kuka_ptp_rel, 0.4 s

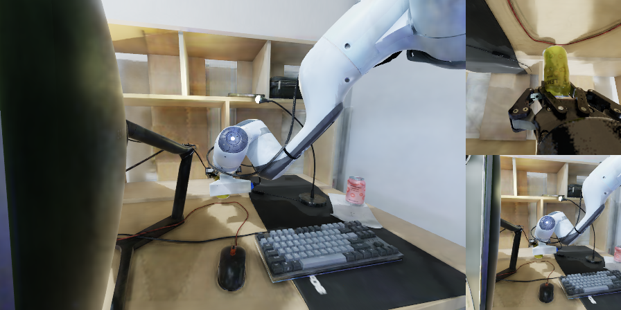R joints 4 51 26 -85 -120 148 115, 788 320 136, 86 -1 -52, 0 100 -1, 61. Camera 126 382 338, 97 -16 -16, -16 -99 0

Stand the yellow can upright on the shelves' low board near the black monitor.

PTP_REL {A1 2.01, A2 10.94, A3 0.32, A4 16.99, A5 -0.89, A6 3.56, A7 -5.13}
GRIP(61.1)
